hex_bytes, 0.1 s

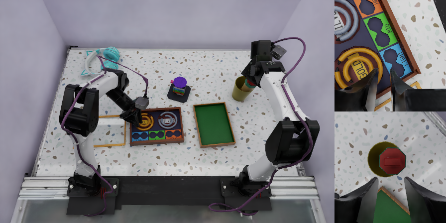R 374 762 579, 42 71 57, 75 9 -65, 45. L -109 894 431, 67 60 -43, -37 -23 -90, 18. Camera 964, 1 88 48, 100 -1 0

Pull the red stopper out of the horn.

7FE7FE7FD8008008007A9800800800800800800CC3
